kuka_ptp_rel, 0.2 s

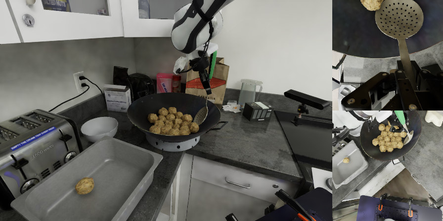R joints 18 18 -23 -108 -19 117 129, 584 -117 240, -13 -37 -92, 83 -55 11, 18. Camera 47 362 492, 80 -39 -46, -44 -90 1

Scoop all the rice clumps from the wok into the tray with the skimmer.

PTP_REL {A1 1.81, A2 -2.93, A3 -1.00, A4 -5.35, A5 -6.22, A6 7.00, A7 7.07}
GRIP(0.0)
